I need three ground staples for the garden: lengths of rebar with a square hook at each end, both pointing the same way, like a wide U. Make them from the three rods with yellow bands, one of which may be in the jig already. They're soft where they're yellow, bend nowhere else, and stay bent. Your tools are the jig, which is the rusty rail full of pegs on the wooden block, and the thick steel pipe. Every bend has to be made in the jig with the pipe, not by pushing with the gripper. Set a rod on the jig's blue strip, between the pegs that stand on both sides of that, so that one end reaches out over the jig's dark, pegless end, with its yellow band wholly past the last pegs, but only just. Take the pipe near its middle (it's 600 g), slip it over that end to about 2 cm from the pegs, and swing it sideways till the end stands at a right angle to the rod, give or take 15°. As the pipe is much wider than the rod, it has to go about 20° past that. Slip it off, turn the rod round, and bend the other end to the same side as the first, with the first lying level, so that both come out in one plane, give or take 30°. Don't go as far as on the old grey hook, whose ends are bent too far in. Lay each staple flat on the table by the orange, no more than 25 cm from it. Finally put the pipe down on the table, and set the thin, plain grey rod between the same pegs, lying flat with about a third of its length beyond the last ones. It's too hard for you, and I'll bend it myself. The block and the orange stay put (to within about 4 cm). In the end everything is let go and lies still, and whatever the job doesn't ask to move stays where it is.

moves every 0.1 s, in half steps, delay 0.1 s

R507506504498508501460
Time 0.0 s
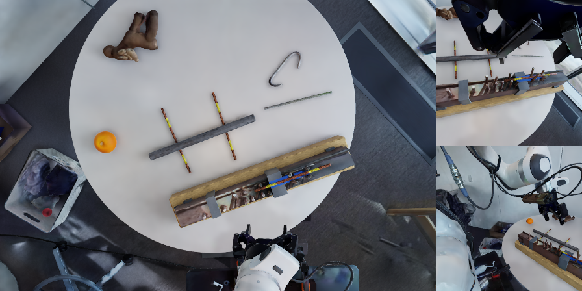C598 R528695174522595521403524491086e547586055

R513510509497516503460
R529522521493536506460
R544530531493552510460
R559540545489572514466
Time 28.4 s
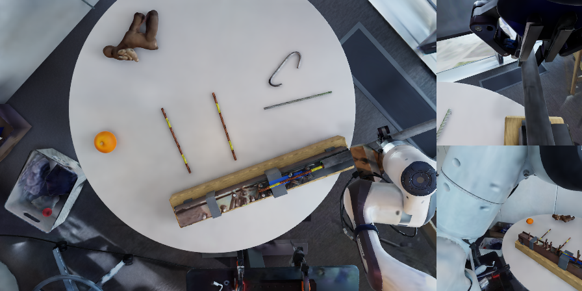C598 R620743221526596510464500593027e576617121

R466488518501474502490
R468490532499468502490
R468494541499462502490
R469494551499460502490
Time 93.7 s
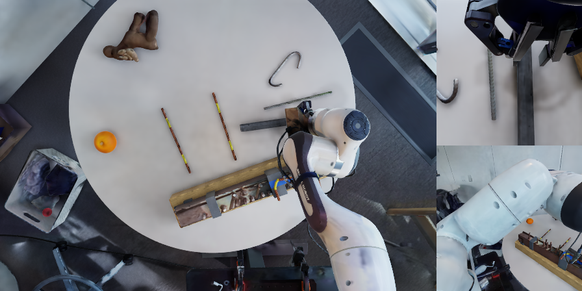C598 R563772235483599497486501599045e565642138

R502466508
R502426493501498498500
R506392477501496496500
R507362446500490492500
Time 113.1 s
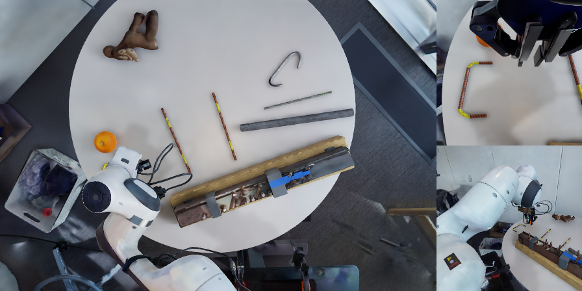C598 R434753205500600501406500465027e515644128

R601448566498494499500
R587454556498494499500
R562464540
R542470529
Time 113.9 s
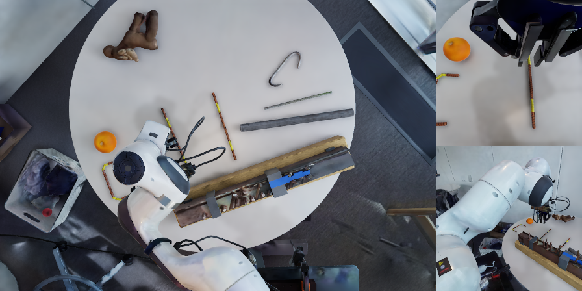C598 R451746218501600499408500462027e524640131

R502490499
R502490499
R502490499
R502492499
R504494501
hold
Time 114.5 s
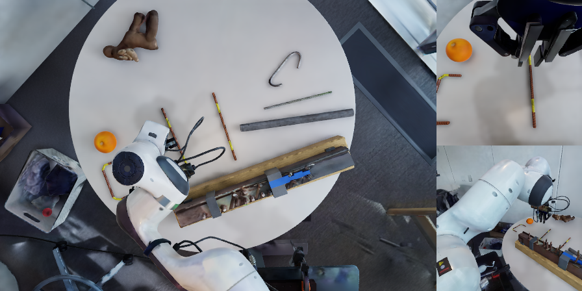C598 R451745218500600499408500462027e524640131

R504502499
R504504499
R502504499
R502504499
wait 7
R508516491
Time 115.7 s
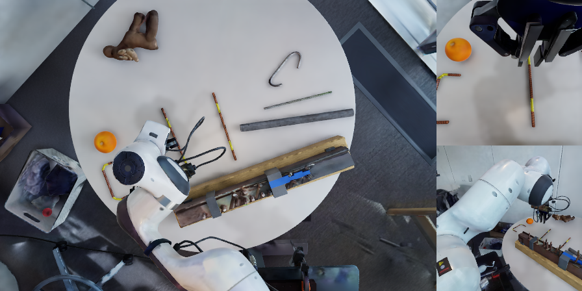C598 R452745218501600499408500462027e524639131

R516532485
R530552475
R539564468
R544568464
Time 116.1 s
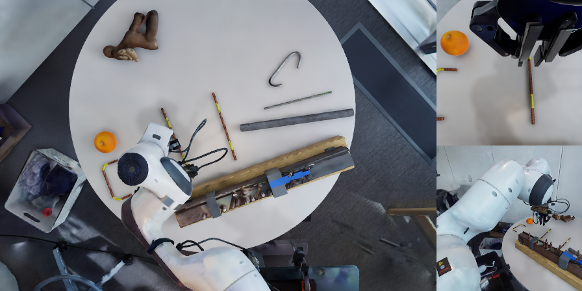C598 R455752215501600498408500461027e525639132

R547568461
R543562462
R538552466
R529538473
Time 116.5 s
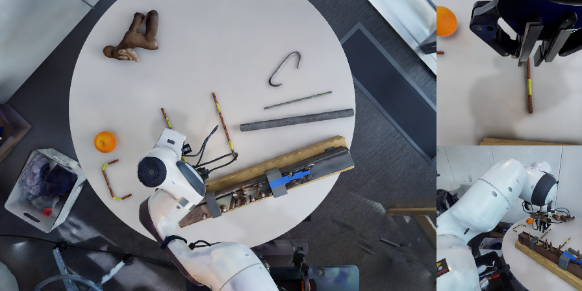C598 R461764210500600497408499461027e528639132

R520530484
R512524490506502500500
R505520496506502500500
R502520499506502500500
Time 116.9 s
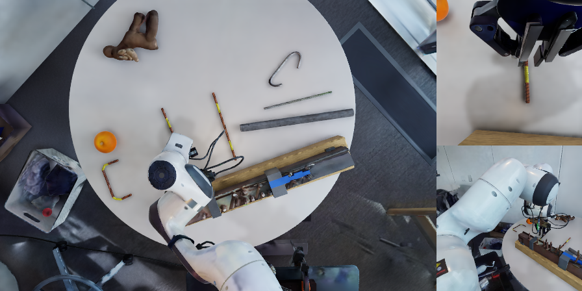C598 R464769207500600497408499461027e529639133

R499514502506502500500
R495514504506502500500
R492518507506502500500
R492522507506502500500
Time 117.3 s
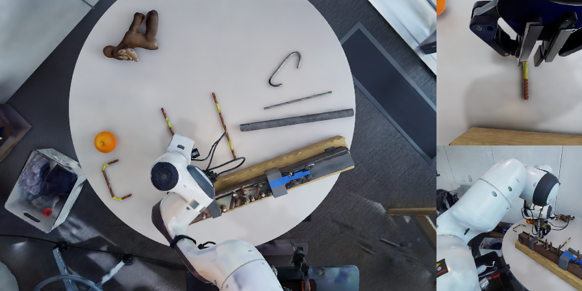C598 R465771206501600497408500461027e529639133

R490526509507502502500
R488524510505502503500
R488518508504502501500
R486514510
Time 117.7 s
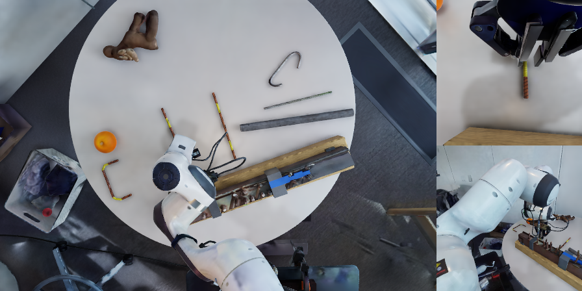C598 R466773206501600497408499461027e529640133

R485510513506502500500
R485508513506502500500
R485508513506502500500
R484508511
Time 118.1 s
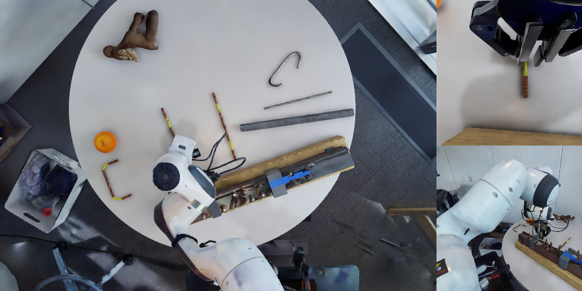C598 R466773206501600498408500461027e529640133

R486506508
R487504506
R493502504
R497500503
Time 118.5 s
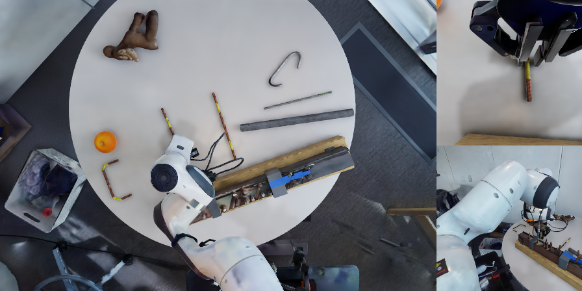C598 R464774207501600500408501461027e528641134

hold
hold
hold
hold
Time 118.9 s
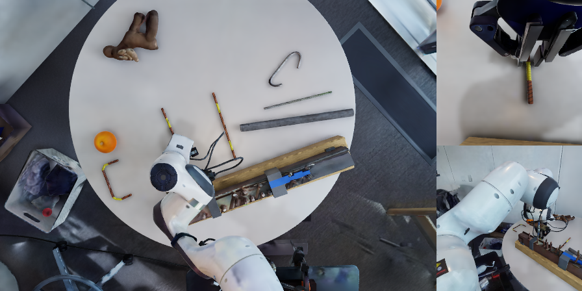C598 R464774207501600500408500462027e528642134

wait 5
R501498498498500501474
R501498498498500501474
R501498498498500501478
R503500497498500501488
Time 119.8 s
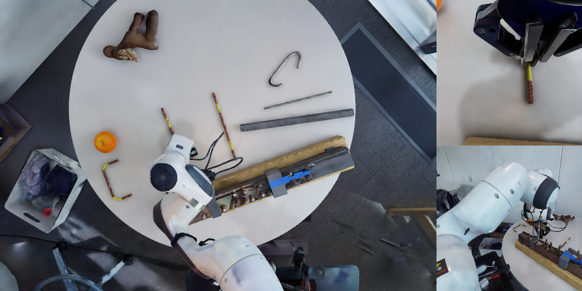C598 R464774207500600500408500462008e528642134

R503500497498500501492
R503500497498500501493
R501500498500500500493
hold
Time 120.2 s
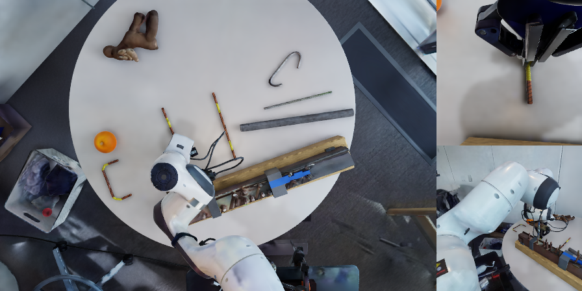C598 R464774207500600500408500462008e529641134

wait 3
R503478495
R503458495500502500493
R523420493500516500493
R545386489500528500493
R573356481499548498493
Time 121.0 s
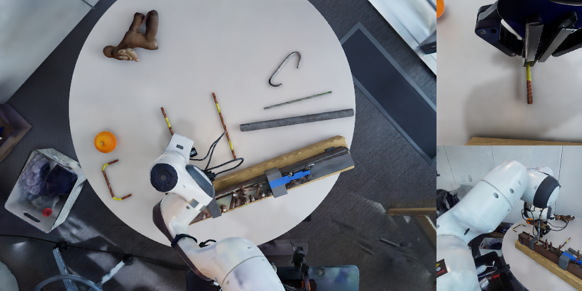C598 R466766208499600500405499469008e531635131

R594340472498562499493
R606332463498572499493
R612332457498576499493
R614336454499576496493
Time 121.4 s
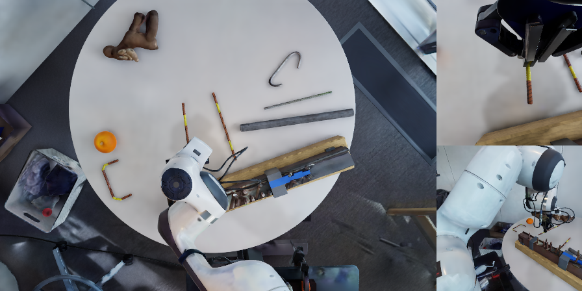C598 R479744208499600499400499502008e538618123

R615340452499578496493
R627358450499580498493
R640376451501584498493
R661414451502584499493
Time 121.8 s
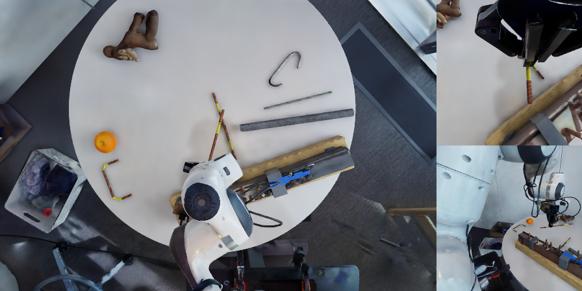C598 R497724203500600499409500540008e544604110

R671444450502584499493
R675468449502582499493
R670480454502580501493
R653482461505574503493
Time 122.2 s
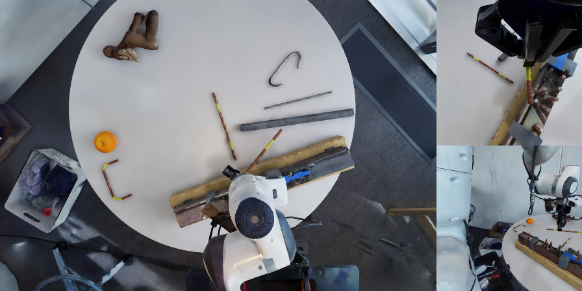C598 R521721197501600497428503569008e549596100

R640482467507568502493
R609492474509560502493
R582502480509554502493
R545510489509542502493
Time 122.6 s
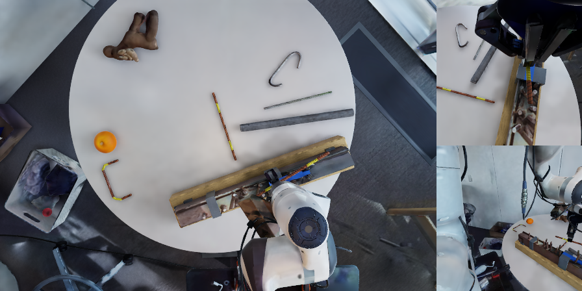C598 R541722193501600496452504588008e553593095

R520516496507532504493
R506506505507522504493
R501498510507514504493
R500492513507510502493
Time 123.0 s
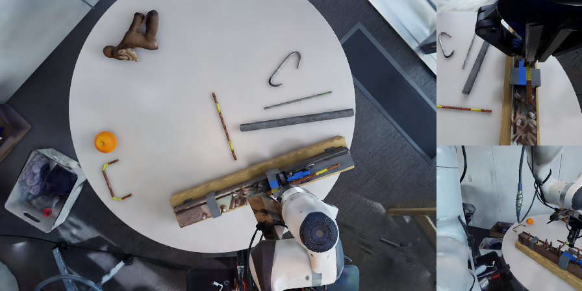C598 R543725191501600497462503592008e553593094

R500490515507508502493
R500490515507508502493
R500490515507508502493
R499492511505506503492
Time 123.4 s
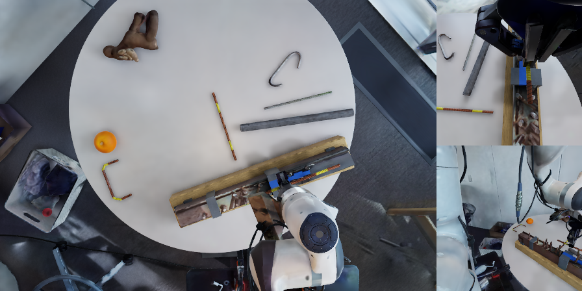C598 R543725192500600499464501593008e554593094

R500492506
R499494502
R498494501
R498496499
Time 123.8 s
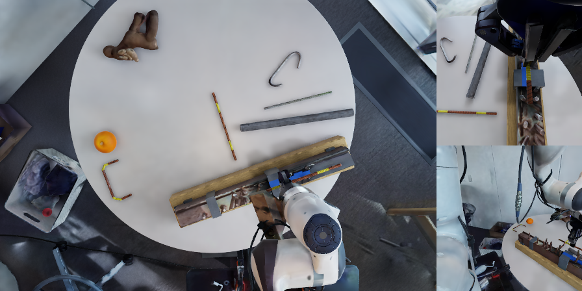C598 R543724193500600500466500594008e554593094

R498498499
hold
hold
hold
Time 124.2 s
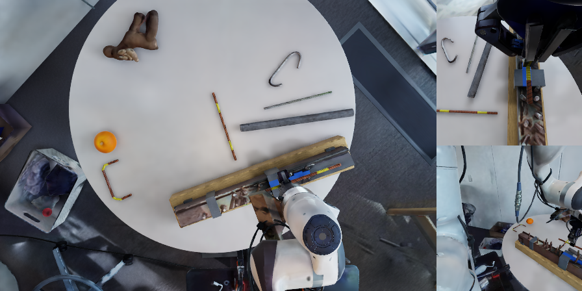C598 R543724192500600500466500594008e553593094

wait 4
R500514500
R500530500
R500546500
R500558500
R501550504
R501550504
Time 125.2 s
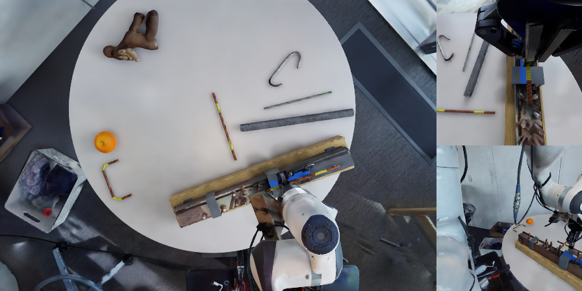C598 R543730191499600499466500594008e554594096

R502546506
R502544506
R502536506
R504532505
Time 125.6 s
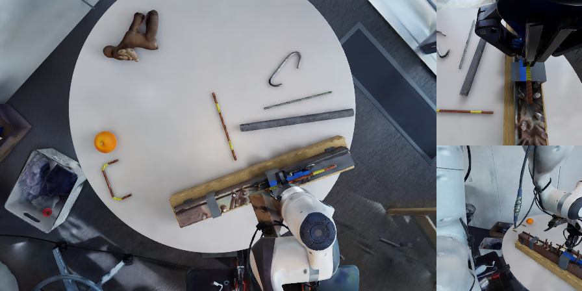C598 R543734190498600499466500594008e554595098

R504530505
R504532505
R504534505
R505534503
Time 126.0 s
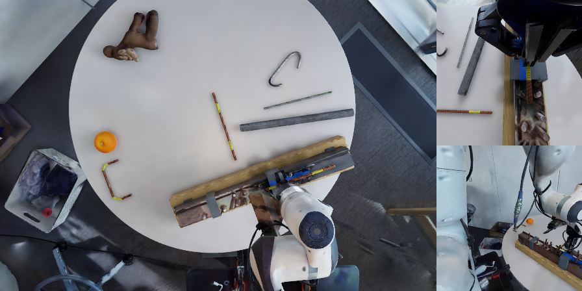C598 R543736190498600500466500594008e554595099

R505532503
R506526505
R506520505
R506518505
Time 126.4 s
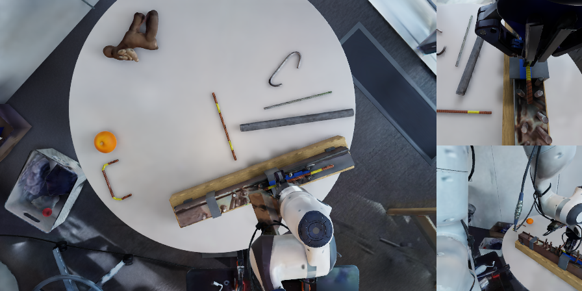C598 R543738189498600500466500594008e554596101

R506516505
R506516505
R504514505
R504510505
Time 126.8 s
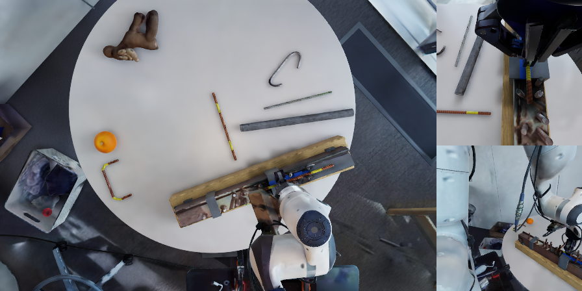C598 R543739189499600500466500594008e554597101

R502506506
R502502506
R500498506
R500498506
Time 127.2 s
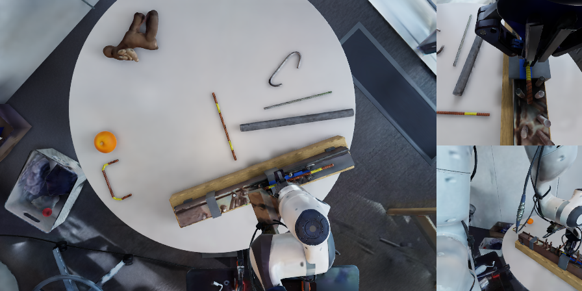C598 R544740190500600500466500594008e554597102

R499498504
hold
hold
hold
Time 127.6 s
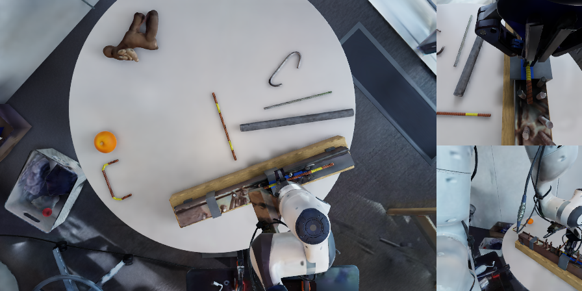C598 R544740190500600500466500594008e554597102

hold
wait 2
R499498498500500500516
R499498498500500500516
R499498498500500500516
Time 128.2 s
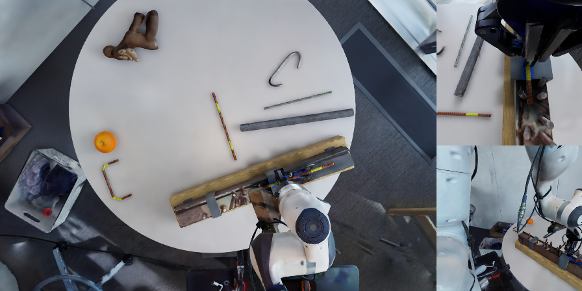C598 R544740190500600500466500594022e554597103

R499498498500500500506
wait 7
R499480498
R499462498
R499422502501504496500
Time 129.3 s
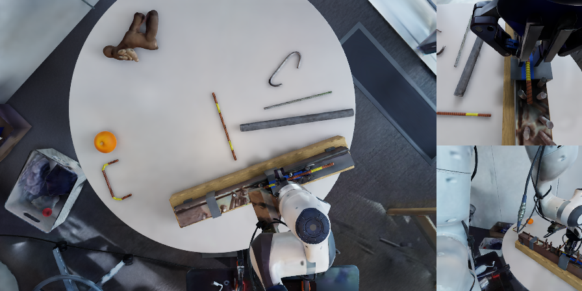C598 R544739190500600500466500594024e554596101

R498390509504508491500
R491406555506512484500
R485436598506516479500
R484512615508520477500
